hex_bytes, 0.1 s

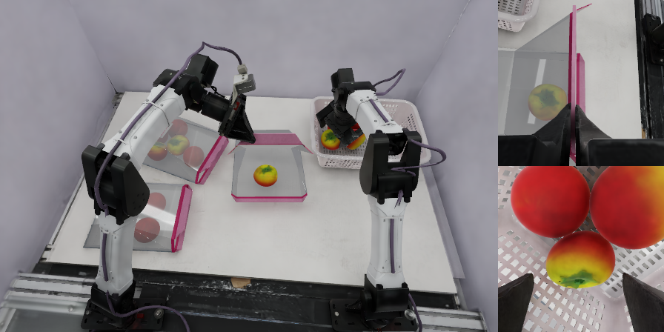R 258 765 655, 22 91 35, 56 18 -81, 88. L -7 596 506, 90 42 -16, -1 -33 -94, 3. Camera 838, -2 82 57, 100 3 0

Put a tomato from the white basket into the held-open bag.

7FF7FE832800800800089800800800800800800FFF
